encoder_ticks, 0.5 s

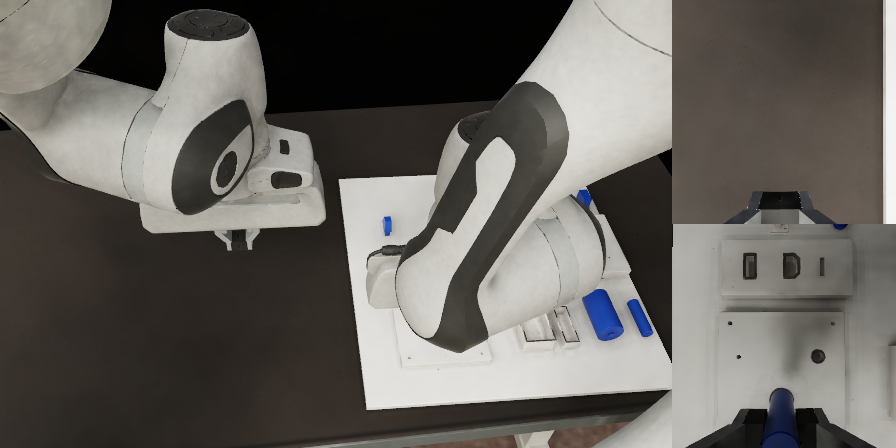R joints 8 4 3 -169 -6 174 65, 320 -181 69, 2 0 -100, -5 -100 0, 16. L joints -6 6 -18 -147 4 153 20, 408 58 130, 0 0 -100, -6 -100 0, 0. Camera -98 27 708, 66 -11 -74, -14 -99 2
2140,2094,2080,129,1980,4027,2784,16,1977,2121,1838,374,2099,3793,2274,0

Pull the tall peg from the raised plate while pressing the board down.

2169,2125,2048,124,1946,4062,2820,0,1977,2121,1837,374,2099,3793,2274,0
